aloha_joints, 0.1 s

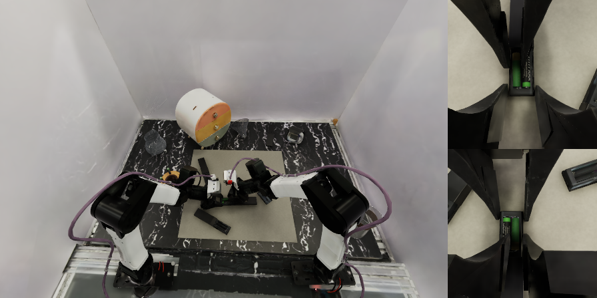R joints 34 108 51 10 -46 -37, 279 6 34, 0 86 -51, 100 0 0, 16. L joints -25 107 39 20 56 42, 269 43 21, 1 -91 -42, -100 0 -1, 34. Camera -81 8 817, 62 2 -78, -1 -100 -3
[-0.433, 1.864, 0.683, 0.356, 0.971, 0.734, 0.38, 0.588, 1.887, 0.882, 0.182, -0.798, -0.649, 0.18]

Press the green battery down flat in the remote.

[-0.423, 1.866, 0.678, 0.366, 0.977, 0.733, 0.20, 0.590, 1.840, 0.875, 0.174, -0.804, -0.650, 0.18]
